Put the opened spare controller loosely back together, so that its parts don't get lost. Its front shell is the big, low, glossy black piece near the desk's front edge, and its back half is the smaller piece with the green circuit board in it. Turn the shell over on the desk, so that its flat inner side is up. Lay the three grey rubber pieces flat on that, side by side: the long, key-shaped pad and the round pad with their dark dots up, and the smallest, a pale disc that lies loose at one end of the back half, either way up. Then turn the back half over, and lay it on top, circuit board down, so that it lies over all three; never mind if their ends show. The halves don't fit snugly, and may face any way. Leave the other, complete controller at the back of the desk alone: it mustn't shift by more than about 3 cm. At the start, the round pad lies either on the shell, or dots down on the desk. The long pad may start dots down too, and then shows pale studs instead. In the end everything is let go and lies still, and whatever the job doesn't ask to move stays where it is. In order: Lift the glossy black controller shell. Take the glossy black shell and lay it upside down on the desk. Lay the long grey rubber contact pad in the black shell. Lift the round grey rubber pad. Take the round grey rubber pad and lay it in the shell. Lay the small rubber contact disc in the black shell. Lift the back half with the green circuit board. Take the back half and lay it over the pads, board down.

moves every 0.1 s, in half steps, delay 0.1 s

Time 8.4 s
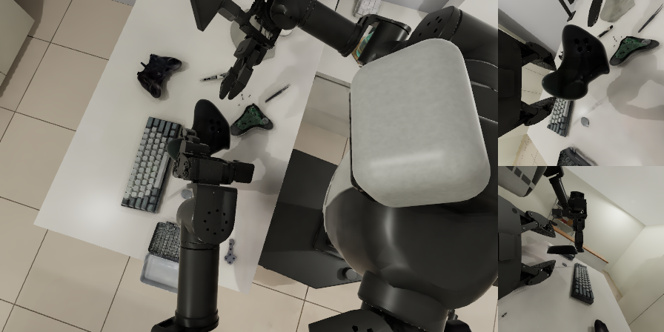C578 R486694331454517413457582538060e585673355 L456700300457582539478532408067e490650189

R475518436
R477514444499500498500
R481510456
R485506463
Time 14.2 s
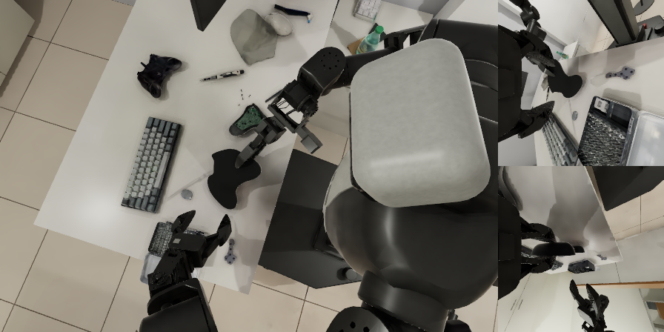C578 R498720292440557443459418461029e615670354 L481707260526570567404525512087e505627152

hold
R500504500501500497490 L501502497495494496500
R501508502 L503504496492488493500
R504520503504500495522 L503504494483476484500
R506530506507500492522 L504506491476464476500
R508538507510500490534 L504506486472458474500
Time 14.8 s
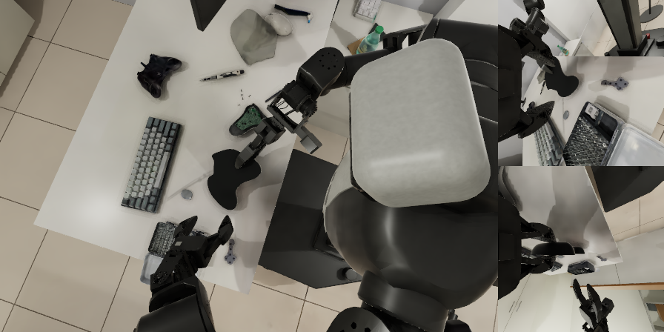C578 R499724293443561445455421458043e614671354 L482710257523575562408537490087e504627153

R501526506510502493523 L504510482470454473500
R504524507509502491516 L501514477470450473500
R507524510507500492508 L504516473471450475500
R508516514506500494505 L504520466472448477500
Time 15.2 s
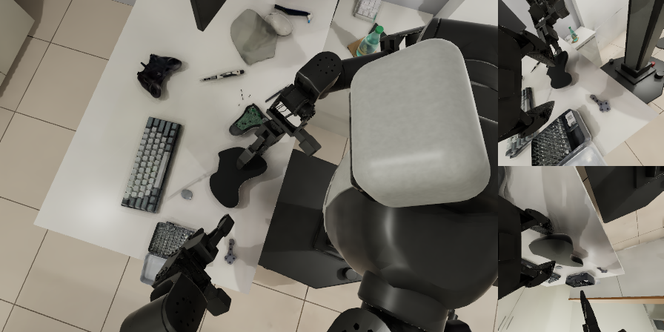C578 R501730295447568449450427453067e613671354 L483713253518584551428547449087e502628154

R511512517504500495500 L511524465472446477500
R514506518 L512528459470444478466
R517502518 L516528458471444479466
R519498519 L520526457473444483465
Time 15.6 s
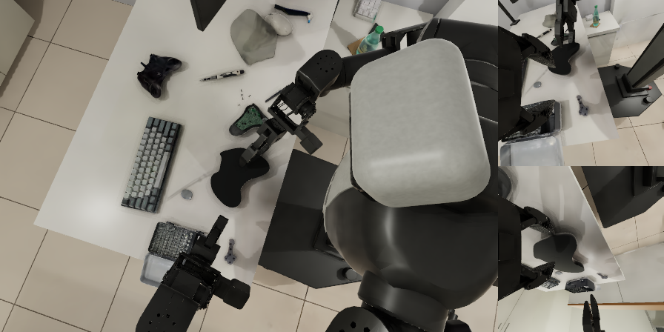C578 R504732298449571451449429451069e614669356 L484718245513591539464541416065e505627152

R518496517 L523524458473444483481
R520486521 L524522460475442484493
R522474524 L523522463477442487500
R522460524 L526524464476442490500
